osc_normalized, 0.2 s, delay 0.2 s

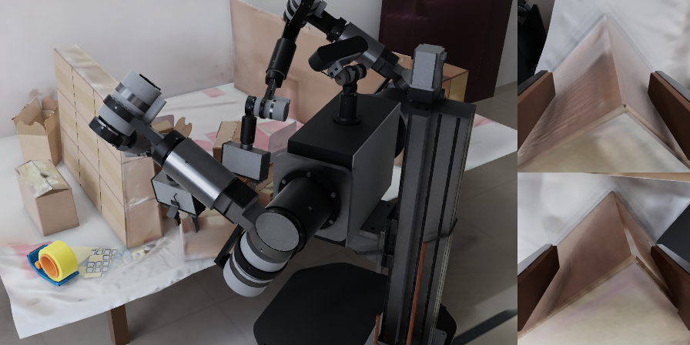R 410 -57 124, 1 20 -98, -100 4 0, 56. L 478 131 124, -1 -21 -98, 100 -5 0, 57. Base. Head -22 47. Camera -432 1371 1191, 41 -76 -51, -88 -48 0

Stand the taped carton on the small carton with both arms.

[0.000, 0.000, 0.000, 0.000, 0.000, 0.000, -0.50, 0.000, 0.000, 0.000, 0.000, 0.002, 0.004, -0.51, 0.000, 0.000, 0.000, 0.000, 0.000]
